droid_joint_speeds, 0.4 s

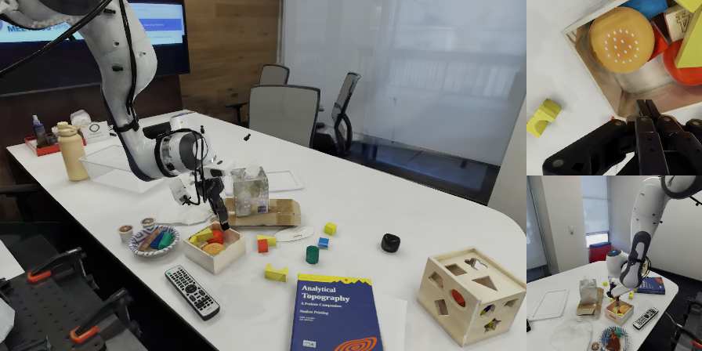R joints 17 44 -15 -120 -22 169 54, 579 4 98, 13 -22 -97, 46 88 -14, 3. Camera 35 -599 642, 69 58 -43, 64 -77 -1

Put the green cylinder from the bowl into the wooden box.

[0.05, -0.25, 0.16, -0.22, 0.23, -0.12, 0.31, 0.29]
